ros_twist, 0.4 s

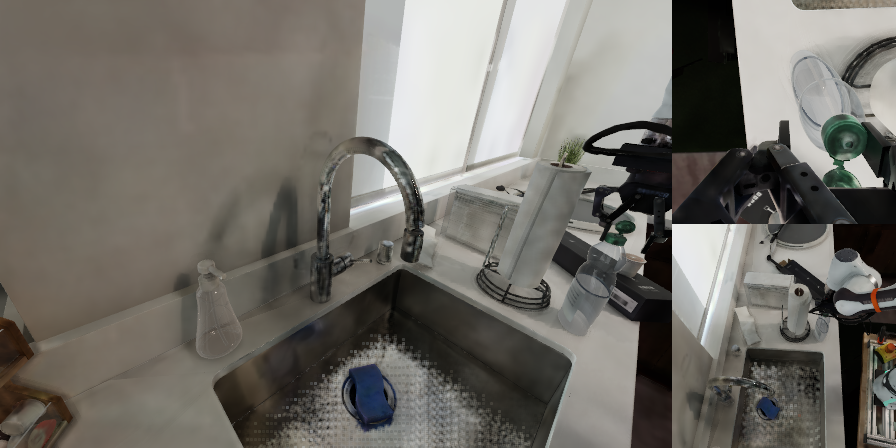R 341 -223 212, -1 0 -100, 99 10 -1, 54. Camera 271 487 434, 75 -52 -42, -55 -83 5

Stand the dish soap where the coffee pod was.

twist: {linear: {x: -0.001, y: 0.000, z: 0.000}, angular: {x: 0.00, y: 0.01, z: 0.00}}
gripper: {position: 0.062}
